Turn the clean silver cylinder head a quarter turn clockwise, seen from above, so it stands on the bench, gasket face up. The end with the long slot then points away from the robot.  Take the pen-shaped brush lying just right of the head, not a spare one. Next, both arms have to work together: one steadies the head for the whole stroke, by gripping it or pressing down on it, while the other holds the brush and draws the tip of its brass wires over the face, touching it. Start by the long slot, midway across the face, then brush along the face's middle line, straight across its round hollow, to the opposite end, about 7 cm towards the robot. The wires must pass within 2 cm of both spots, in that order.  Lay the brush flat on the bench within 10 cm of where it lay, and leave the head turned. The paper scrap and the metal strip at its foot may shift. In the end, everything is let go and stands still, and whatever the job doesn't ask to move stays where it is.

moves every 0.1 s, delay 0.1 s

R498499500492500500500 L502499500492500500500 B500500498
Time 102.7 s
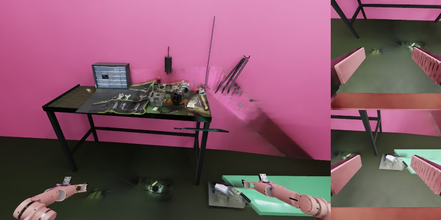C530 R612685386497568573600503502082e617628260 L389688380497569573600503502081e386627256 E500530

R494499499484500500500 L505495501485500499500
R490489504484500500500 L512486505484500499500
R485487504484500500500 L518480508485500499500
R480482504483499500500 L525475509485500499500
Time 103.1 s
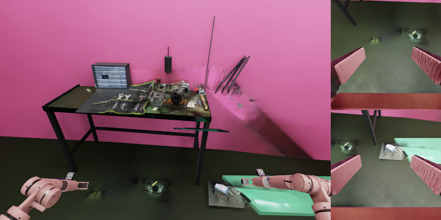C530 R610684385498583556600502501082e614626274 L391687379497584555600502501081e384625270 E500530

R477478504483499500500 L529472508484500499500
R474475505484502501500 L534468509485499499500
R472474504485504501500 L536466509487499499500
R471473503487508501500 L537467508489498498500
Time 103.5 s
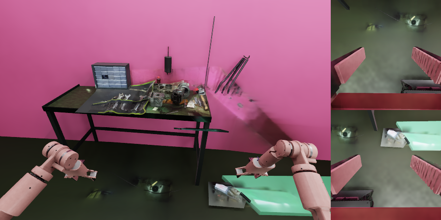C530 R603675385500594533600501498082e608617297 L403676380497595532600503502081e391616294 E500530

R471474502488511501500 L536468506489496498500
R470475500487511502500 L536468505488495498500
R470475499487512503500 L536468504489495498500
R470474498488512503500 L536468503489496498500
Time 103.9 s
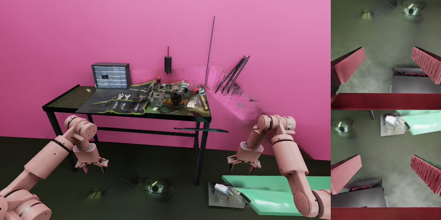C530 R593664385503599514598500480082e598602313 L417664380497599513600502507081e402600312 E500530

R470474497488512504500 L536469501488496498500
R470473497493513503500 L538466501494495499500
R469471495498513501500 L541464501500495499500
R467471493500514501500 L542465498501496499500
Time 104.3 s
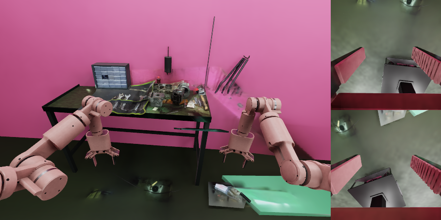C530 R581653384500600501592500460082e589586323 L432651380499600499599501515081e413582322 E500530

R466471493500515501500 L543465497501495499500
R467472492500514500500 L542465496501495499500
R468471491500513500500 L541465494501496500500
R468471490500514501500 L541466494501495500500
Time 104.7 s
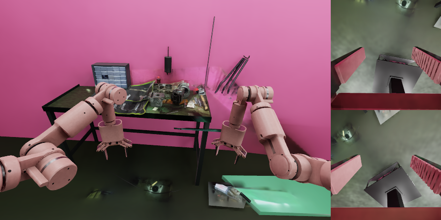C530 R569640381501600501580500439082e580580322 L448637378499600499597501522081e424570323 E500530

R467470488500515501500 L543464492501495499500
R467471487500514500500 L542464491501495499500
R468472487500514500500 L538466491503495498500
R480482491499507501500 L521478496500498501500
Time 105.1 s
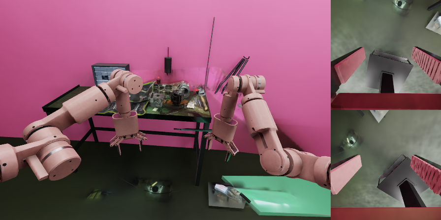C530 R556631376501600501563500422082e571575320 L465625373500600500595500530081e431558323 E500530

R481482490499507501500 L524479492501498499500e502469501
R486487491499506500500 L517483496499498501500e503471500
R479482490500506500500 L523479493502498499500
R485487491500506500500 L518484494501498500500
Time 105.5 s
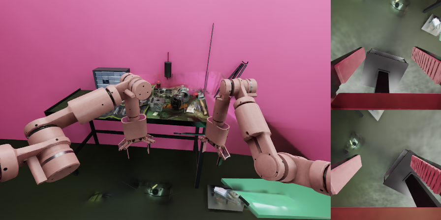C530 R550633373500600501553501415082e567576317 L474627371500600502594499534081e432556323 E500530

R492495496 L510494499e507468496
R498499497e501483493 L503496501497500502500e505462498
R497498497e501486495 L501496502e506475496
R497499497e501491498 L503497501e505486497
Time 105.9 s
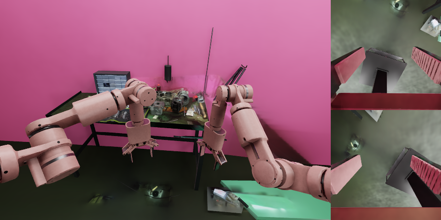C530 R548639372500600502550501413082e565579315 L476633371499600502594500535081e434555322 E500530

R498499497 L504497500
R498503498 L503500500e498504501
R499506499e498509502 L500504500e497515502
R499508500e499514502 L499508503e497521501
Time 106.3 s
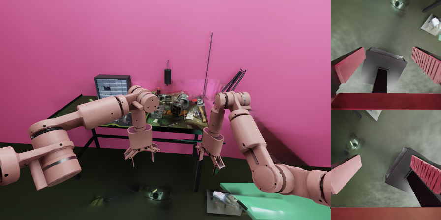C530 R547644372500600501550501413082e566582314 L477638370499600501594501534081e436555321 E500530

R499509500e500515503 L502509501e496521502
R500506500e499514503 L501506500e495521503
R500503500e499512504 L500503500e494522503
R501502500e497511503 L500502500e494522503
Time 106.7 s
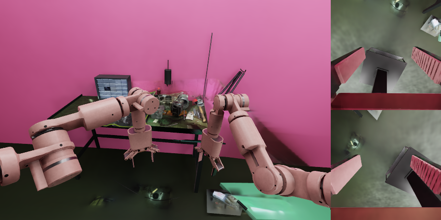C530 R546646372500600501551501414082e566583314 L477640371499600501594500535081e437555320 E500530

Re496511503 Le494522503
Re496510503 Le493522504
L500500500500500500500 B505501500
B510501500
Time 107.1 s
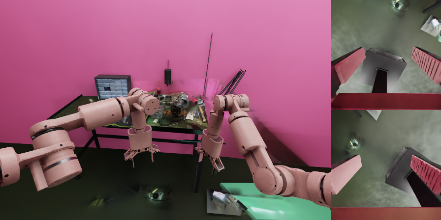C530 R547646372500600501550501414082e566583314 L477640371499600501594500535081e437555321 E500530

B515501500
B518502500
B519502500
B519502500
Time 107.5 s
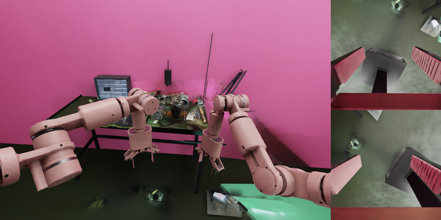C530 R547646371500600501551501414082e566583314 L477640371499600501594500535081e437555320 E500530

B519502500
B519502500
B519503500
B520503500
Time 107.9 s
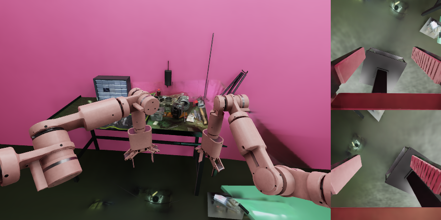C530 R547646371500600501551501414082e566583314 L477640371499600501594500535081e437555320 E500530

B520503500
B520502500
B519502500
B519502500
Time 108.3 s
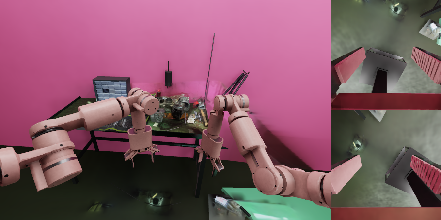C530 R547646371500600501551501414082e566583313 L477640371499600501594500535081e437555320 E500530

B519503500
B519503500
B519503500
B519502500
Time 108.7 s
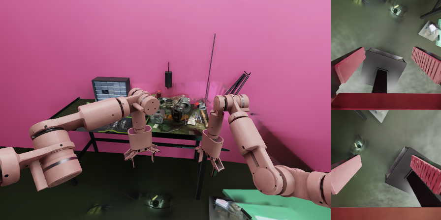C530 R547646371500600501551501414082e566583314 L477640371499600501594500535081e437555320 E500530

B519502500
B519502500
B520502500
B520503500
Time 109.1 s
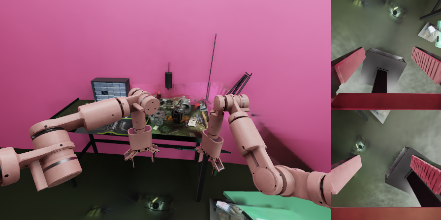C530 R547646371500600501551501414082e566583314 L477640371499600501594500535081e437555320 E500530

B520503500
B519503500
B519503500
B519502500
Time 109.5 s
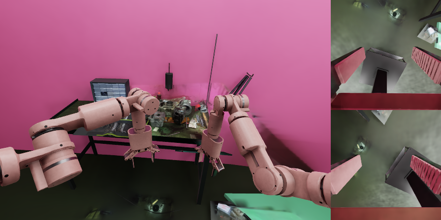C530 R547646371500600501551501414082e566583314 L477640371499600501594500535081e437555320 E500530

B519502500
B519502500
B519502500
B519503500
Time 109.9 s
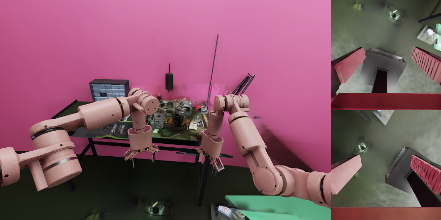C530 R547646371500600501551501414082e566583314 L477640371499600501594500535081e437555320 E500530

B519503500
B519503500
B520502500
B520502500
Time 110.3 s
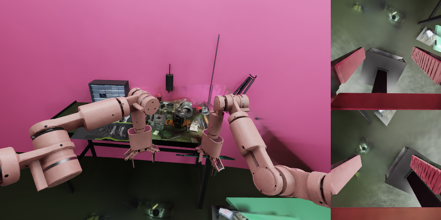C530 R547646371500600501551501414082e566583314 L477640371499600501594500535081e437555320 E500530

B520502500
B519503500
B519503500
B519503500
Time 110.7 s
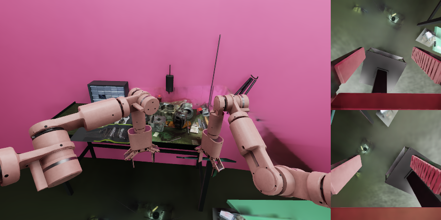C530 R547646371500600501551501414082e566583314 L477640371499600501594500535081e437555320 E500530

B519502500
B519502500
B519502500
B519503500
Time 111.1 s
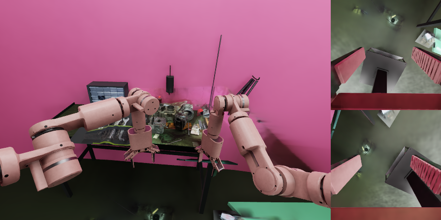C530 R547646371500600501551501414082e566583314 L477640371499600501594500535081e437555320 E500530

B519503500
B519503500
B519502500
B519502500
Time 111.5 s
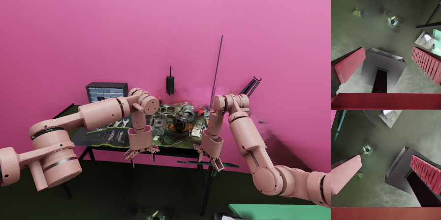C530 R547646371500600501551501414082e566583314 L477640371499600501594500535081e437555320 E500530

B520502500
B520502500
B520503500
B519503500
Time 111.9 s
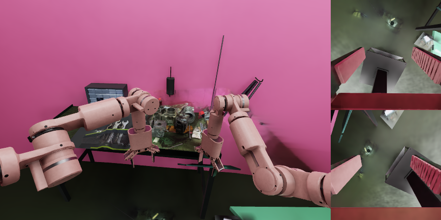C530 R547646371500600501551501414082e566583313 L477640371499600501594500535081e437555320 E500530

B519503500
B519503500
B519502500
B519502500
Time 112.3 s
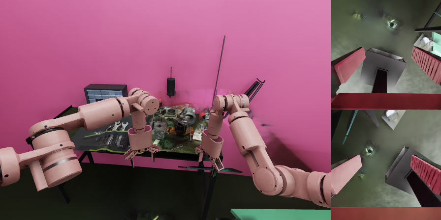C530 R547646371500600501551501414082e566583314 L477640371499600501594500535081e437555320 E500530

B519502500
B519502500
B519503500
B519503500
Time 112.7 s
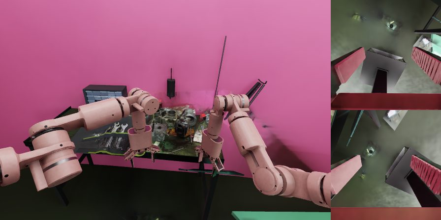C530 R547646371500600501551501414082e566583314 L477640371499600501594500535081e437555320 E500530

B520503500
B520503500
B520502500
B519502500
